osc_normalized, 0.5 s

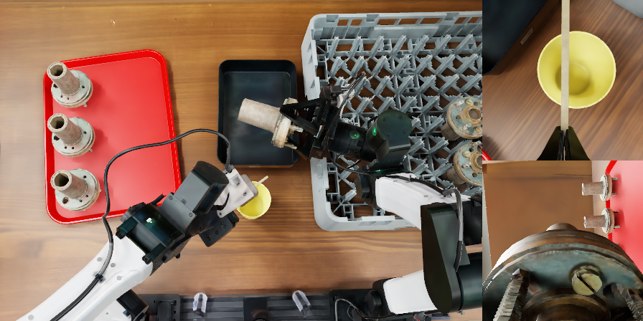R 335 -60 212, 33 94 -1, -4 0 -100, 93. L 194 53 134, 30 -41 -86, -83 -56 -2, 4. Camera 42 30 909, 30 -1 -95, -3 -100 0

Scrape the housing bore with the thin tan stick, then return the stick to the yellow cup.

[0.000, 0.000, 0.000, 0.000, 0.000, 0.000, -0.10, -0.067, -0.054, -0.034, -0.011, 0.023, 0.073, 1.00]
